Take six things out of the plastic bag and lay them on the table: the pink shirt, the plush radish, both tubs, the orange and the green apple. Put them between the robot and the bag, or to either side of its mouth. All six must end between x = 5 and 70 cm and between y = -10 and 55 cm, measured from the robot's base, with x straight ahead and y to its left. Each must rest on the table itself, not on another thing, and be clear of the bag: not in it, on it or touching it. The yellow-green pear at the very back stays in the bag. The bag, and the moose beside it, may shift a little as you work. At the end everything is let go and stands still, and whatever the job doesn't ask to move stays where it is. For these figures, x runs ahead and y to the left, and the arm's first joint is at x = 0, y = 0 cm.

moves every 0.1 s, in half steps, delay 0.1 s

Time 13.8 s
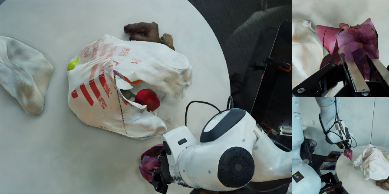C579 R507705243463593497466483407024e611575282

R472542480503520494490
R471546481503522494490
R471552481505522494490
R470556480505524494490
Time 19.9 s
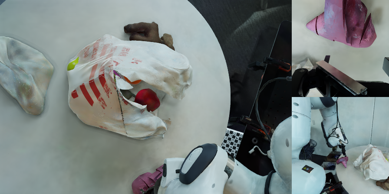C579 R507724234473596509429486431088e598585270

R508462556493486499500
R503470552492486500500
R500474550490486502500
R499476545492488503500
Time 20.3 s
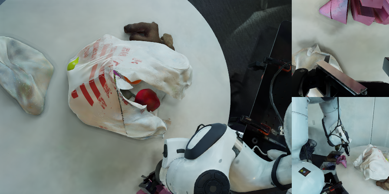C579 R507718245472596506434485427088e603580277

R496476543492488503500
R497476538493488502500
R496476537493488502500
R494478536493490502500
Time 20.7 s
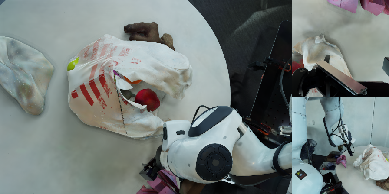C579 R507715253471596503437483424088e606578282

R493478534492490503500
R491480533492490503500
R491482533494490503500
R490484534494490503500
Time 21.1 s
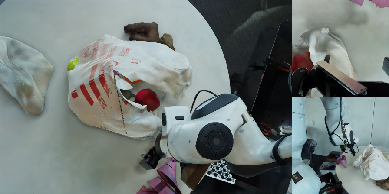C579 R506712260470595500440481422088e608576285

R490484531494490503500
R488486530493492504500
R488486530493492504500
R488490530494492503500
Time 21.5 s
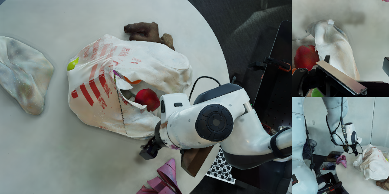C579 R506711265469595498442479421088e609576288

R487490529494490503500
R485492527496488502500
R485494525497488500500
R485496525499486499500
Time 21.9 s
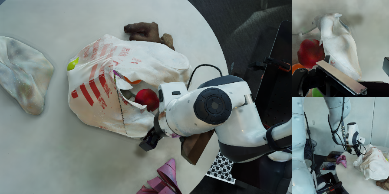C579 R505710271469595495446478419088e609576290

R485500525500486494500
R483504528500484492500
R478506529498484490500
R470512532500482489500
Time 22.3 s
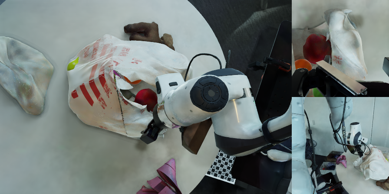C579 R505711276471596495450481415088e609576292

R464520532500480489500
R460530531498478487500
R457536528498478485500
R456540524496480480500
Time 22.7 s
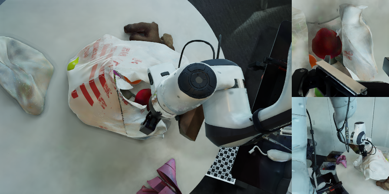C579 R505712283477597496457486411088e608577295

R455540519496480480500
R452540516496480480500
R454542517498480479500
R458534510498486485500
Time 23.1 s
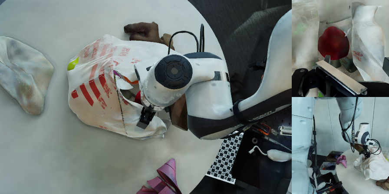C579 R502717288489599495464492407088e601581299

R458536513498486487500
R461536513500486489500
R464534513500488489500
R465530511498490490500
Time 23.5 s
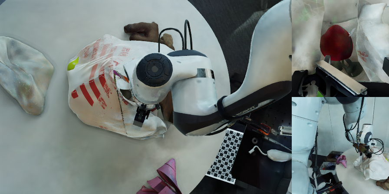C579 R501720289495600496468494405088e597584300

R466528510498490490500
R468526508500490492500
R468528508500488492500
R469528507501488490500
